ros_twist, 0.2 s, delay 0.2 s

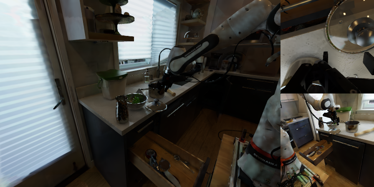R 596 -85 120, 29 -5 -96, 29 96 4, 66. Camera 172 651 443, 62 -69 -38, -74 -67 1

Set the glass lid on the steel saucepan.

twist: {linear: {x: -0.001, y: 0.073, z: -0.004}, angular: {x: -0.04, y: -0.03, z: 0.03}}
gripper: {position: 0.065}
